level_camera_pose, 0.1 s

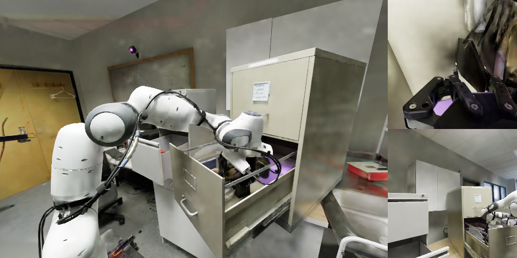R 232 413 602, 5 97 22, -40 -18 90, 42. Camera 638, -1 24 97, 100 5 0
R558603400505597522460482590042

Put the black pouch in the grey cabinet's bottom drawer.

R557601401506597523459481589041
